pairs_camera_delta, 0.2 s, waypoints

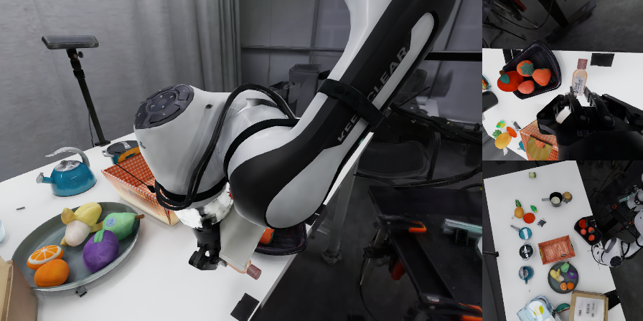R -29 183 501, 15 70 69, -48 67 -57, 30. Camera 459, -2 -87 -49

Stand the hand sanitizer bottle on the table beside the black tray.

position x=-8 y=+12 z=+5 rotation rx=+0.8 ry=-0.2 rz=+0.5 grip=-30
